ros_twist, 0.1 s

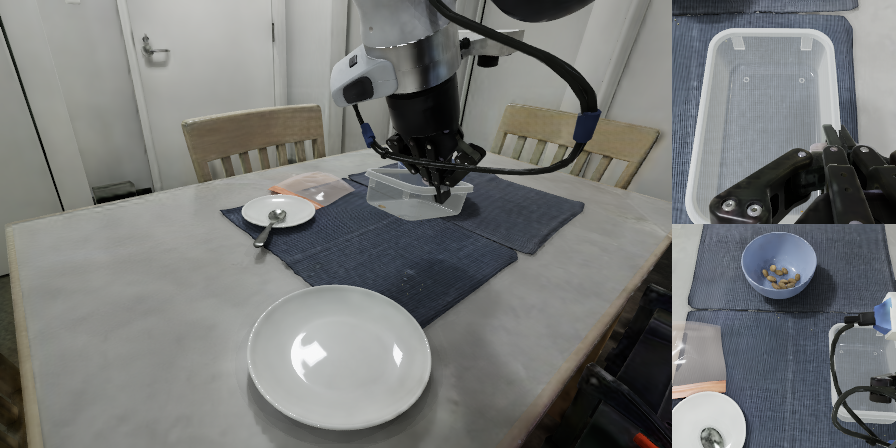R 429 100 140, -3 -48 -88, -100 1 2, 5. Camera 183 504 323, 66 -59 -47, -65 -76 5

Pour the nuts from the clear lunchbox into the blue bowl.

twist: {linear: {x: -0.007, y: 0.016, z: -0.130}, angular: {x: -0.37, y: 0.00, z: 0.04}}
gripper: {position: 0.000}
